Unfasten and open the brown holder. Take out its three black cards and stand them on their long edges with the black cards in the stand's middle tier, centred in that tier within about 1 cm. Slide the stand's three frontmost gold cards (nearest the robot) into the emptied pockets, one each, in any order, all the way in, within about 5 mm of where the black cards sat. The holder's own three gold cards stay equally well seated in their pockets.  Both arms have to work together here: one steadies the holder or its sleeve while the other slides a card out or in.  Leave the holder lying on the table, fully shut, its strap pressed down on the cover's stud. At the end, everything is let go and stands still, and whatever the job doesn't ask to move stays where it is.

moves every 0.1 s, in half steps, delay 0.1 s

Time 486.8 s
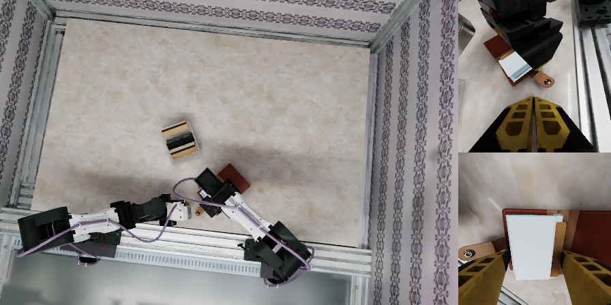C579 R490857280492600505573503568070 L465853275576563515507515401000

R512504513507502493500
R512504513507502493500
R512504513505500495514
R511504511505500495511
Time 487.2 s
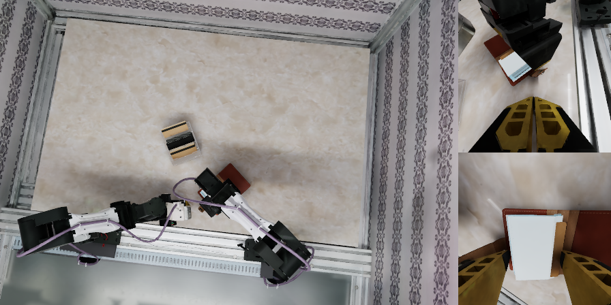C579 R490858280493600506574502568073 L465853275576563515507515401000

R505502507504500498505
R496498502
R496498500
R496498500
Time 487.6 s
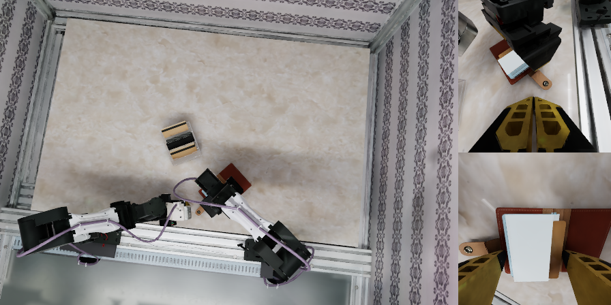C579 R492858281495600509574498567081 L465853275576563515507515401000

R496498500
R496496500
R496496500
R496496500
R496496498
R496496500
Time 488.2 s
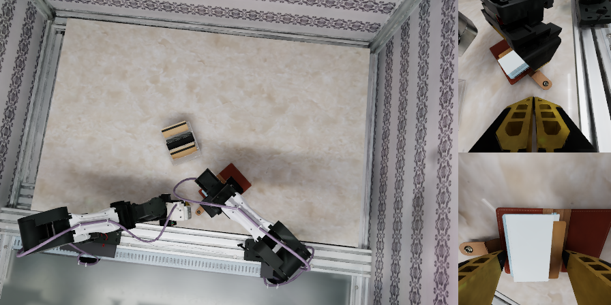C579 R492858281495600509574498567081 L465853275576563515507515401000

R496496500
R496496500
R496496500
R496496500
R496496500
R496496500
R498496500
R498496500
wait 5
R498498498
hold
R498498498
R498498498
R498498498
hold
hold
hold
hold
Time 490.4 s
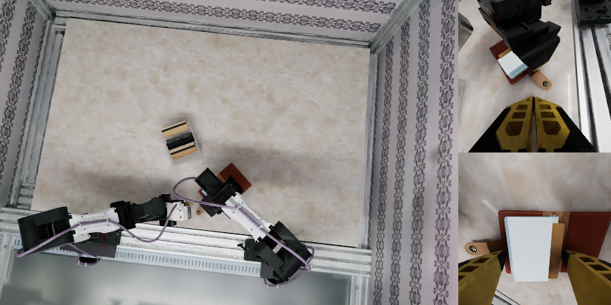C579 R491858281494599509574498567081 L465853275576563515507515401000

R500500498498500500495
R500500500498500500495
R500500500500500498494
R502500498500500498494
R504502498500500498494
